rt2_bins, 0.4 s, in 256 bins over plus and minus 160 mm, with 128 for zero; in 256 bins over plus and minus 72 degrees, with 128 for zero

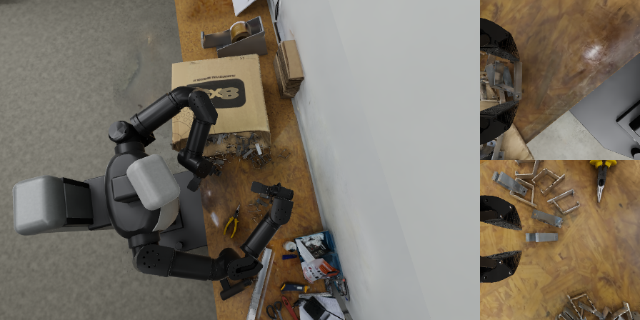R 527 -105 98, 0 7 -100, 50 86 6, 33. L 258 122 47, 11 13 -99, -69 73 2, 63. Camera 335 -191 1377, 6 24 -97, 97 -26 0

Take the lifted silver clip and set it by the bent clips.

0 68 156 165 174 102 121 159 174 89 181 112 141 140 195
